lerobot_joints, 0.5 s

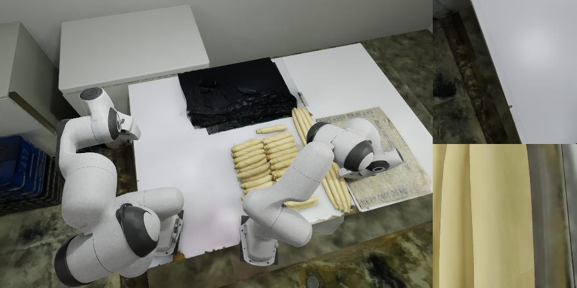R joints -30 49 -32 -101 35 107 -49, 300 -665 33, -13 52 -85, 20 -82 -53, 40. L joints 15 -42 17 -157 15 114 68, 263 415 337, -4 3 -100, -2 -100 -3, 78. Camera -174 -14 1209, 46 2 -89, 8 -100 2
{"right_j1.pos": -29.5, "right_j2.pos": 49.1, "right_j3.pos": -31.9, "right_j4.pos": -101.3, "right_j5.pos": 34.6, "right_j6.pos": 107.3, "right_j7.pos": -49.2, "right_grip.pos": 51, "left_j1.pos": 15.4, "left_j2.pos": -42.3, "left_j3.pos": 17.2, "left_j4.pos": -156.9, "left_j5.pos": 15.2, "left_j6.pos": 113.9, "left_j7.pos": 67.7, "left_grip.pos": 100}

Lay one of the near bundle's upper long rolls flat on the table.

{"right_j1.pos": -28.3, "right_j2.pos": 44.2, "right_j3.pos": -33.5, "right_j4.pos": -103.0, "right_j5.pos": 32.3, "right_j6.pos": 104.6, "right_j7.pos": -47.9, "right_grip.pos": 46, "left_j1.pos": 15.4, "left_j2.pos": -42.3, "left_j3.pos": 17.2, "left_j4.pos": -156.9, "left_j5.pos": 15.2, "left_j6.pos": 113.9, "left_j7.pos": 67.7, "left_grip.pos": 100}
